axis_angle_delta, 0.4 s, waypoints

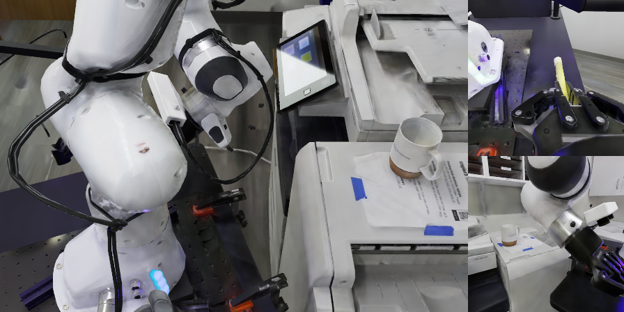R 29 226 86, -82 0 -57, 2 100 -2, 16. Camera -11 -460 839, 24 63 -74, 93 -36 0

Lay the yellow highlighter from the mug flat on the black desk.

position: -4.4 0.5 -3.9; rotation: 0.43 0.73 0.53 1.9; gripper: 0.0
